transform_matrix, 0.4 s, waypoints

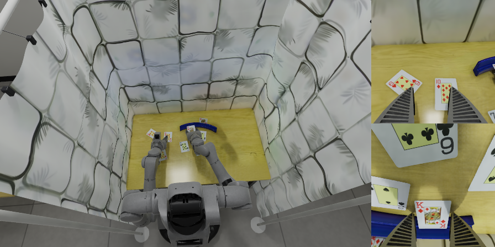R 589 -69 21, 71 8 -70, -13 99 -1, 69. L 530 158 70, 72 -5 -69, -7 -100 0, 67. Camera -147 -12 1447, 49 -1 -87, -6 -100 -3
right matrix: -0.692 -0.125 0.711 0.589 -0.097 0.992 0.080 -0.069 -0.715 -0.013 -0.699 0.021; gripper: 0.069
left matrix: 0.688 -0.065 0.723 0.530 -0.046 -0.998 -0.046 0.158 0.724 -0.001 -0.690 0.070; gripper: 0.067

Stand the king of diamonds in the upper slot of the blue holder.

right matrix: -0.698 -0.127 0.705 0.590 -0.099 0.992 0.080 -0.068 -0.709 -0.014 -0.705 0.022; gripper: 0.050
left matrix: 0.669 -0.083 0.739 0.557 -0.055 -0.997 -0.062 0.118 0.742 0.000 -0.671 0.040
